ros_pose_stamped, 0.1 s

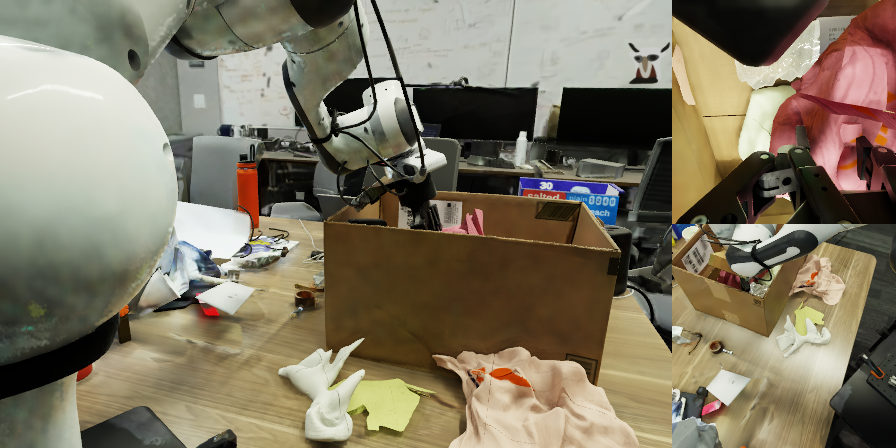R 745 195 175, 19 -30 -94, 92 39 6, 33. Camera 8 -257 469, 68 68 -27, 71 -71 0
pose: {position: {x: 0.7454, y: 0.1949, z: 0.1750}, orientation: {x: 0.549, y: 0.817, z: -0.074, w: 0.163}}
gripper: {position: 0.0332}

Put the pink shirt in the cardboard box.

pose: {position: {x: 0.7545, y: 0.1969, z: 0.1876}, orientation: {x: 0.549, y: 0.813, z: -0.063, w: 0.182}}
gripper: {position: 0.0745}
